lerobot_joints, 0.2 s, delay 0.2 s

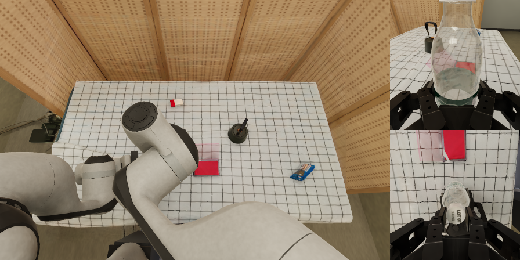R joints 22 -1 22 -128 0 127 88, 378 106 230, 0 0 -100, -100 0 0, 29. L joints 23 13 -12 -154 -87 112 122, 379 108 101, 21 -92 -34, -97 -22 0, 57. Camera 230 -1 862, 38 1 -93, 4 -100 0
{"right_j1.pos": 21.7, "right_j2.pos": -1.2, "right_j3.pos": 21.6, "right_j4.pos": -128.4, "right_j5.pos": 0.5, "right_j6.pos": 127.2, "right_j7.pos": 87.9, "right_grip.pos": 34, "left_j1.pos": 23.0, "left_j2.pos": 13.5, "left_j3.pos": -12.0, "left_j4.pos": -154.2, "left_j5.pos": -86.5, "left_j6.pos": 112.4, "left_j7.pos": 121.5, "left_grip.pos": 67}

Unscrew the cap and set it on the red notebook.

{"right_j1.pos": 22.3, "right_j2.pos": -1.4, "right_j3.pos": 21.0, "right_j4.pos": -128.4, "right_j5.pos": 0.4, "right_j6.pos": 127.0, "right_j7.pos": 50.3, "right_grip.pos": 0, "left_j1.pos": 23.0, "left_j2.pos": 13.5, "left_j3.pos": -12.0, "left_j4.pos": -154.2, "left_j5.pos": -86.5, "left_j6.pos": 112.5, "left_j7.pos": 121.5, "left_grip.pos": 36}
